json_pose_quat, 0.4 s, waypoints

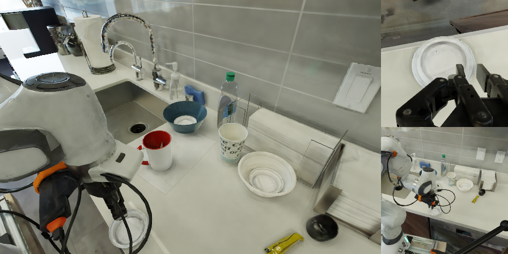R 283 -155 48, 0 1 -100, 26 97 1, 24. Camera 221 -464 497, 57 54 -62, 66 -75 -4
{"arm": {"position": [0.283, -0.155, 0.048], "rotation": [0.000, -0.130, -0.992, -0.004], "gripper": 0.024}}

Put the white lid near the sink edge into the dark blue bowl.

{"arm": {"position": [0.285, -0.149, 0.027], "rotation": [0.001, -0.133, -0.991, -0.013]}}
